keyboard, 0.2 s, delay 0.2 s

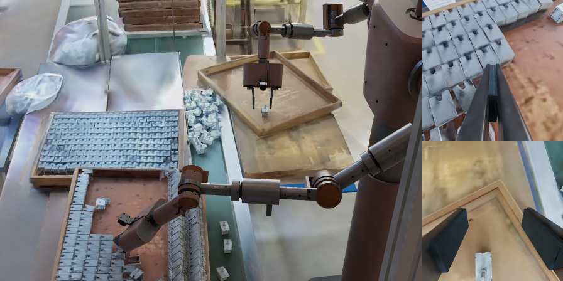R 191 1242 1920, -2 83 -55, -100 0 4, 56. L -244 1166 1147, -66 71 25, 39 4 92, 0. Camera 1312, 0 59 81, 100 0 0

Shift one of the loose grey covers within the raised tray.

R> a10 r9 s49 k1 e3
